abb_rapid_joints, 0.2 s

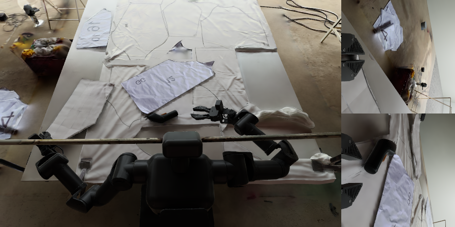R joints -12 -68 26 -118 -56 17 34, 452 -118 81, 33 85 -40, 92 -38 -6, 43. L joints 18 36 65 -95 38 47 -3, 311 846 63, 63 64 -45, 71 -70 0, 10. Camera -194 37 1166, 51 0 -86, -1 -100 0
T_ROB_R: MoveAbsJ [-12.3,-68.4,25.8,-117.5,-55.9,16.6,33.5], vmax, fine, tool0;
T_ROB_R: g_MoveTo 43.0;
T_ROB_L: MoveAbsJ [18.1,36.5,64.7,-94.7,37.6,46.9,-2.7], vmax, fine, tool0;
T_ROB_L: g_MoveTo 9.9;

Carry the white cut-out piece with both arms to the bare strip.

T_ROB_R: MoveAbsJ [-21.5,-63.1,28.2,-107.2,-48.0,17.7,50.3], vmax, fine, tool0;
T_ROB_R: g_MoveTo 44.0;
T_ROB_L: MoveAbsJ [14.7,36.2,63.1,-92.1,37.1,47.6,2.1], vmax, fine, tool0;
T_ROB_L: g_MoveTo 0.0;
